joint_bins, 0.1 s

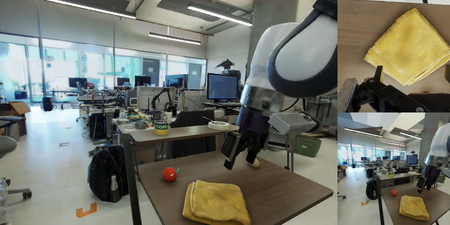R joints 26 26 -8 -128 8 164 5, 565 174 148, 17 5 -98, -11 99 3, 89. Camera 263 526 361, 90 -40 -17, -40 -92 4

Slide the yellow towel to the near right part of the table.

130 131 127 130 127 128 130 254
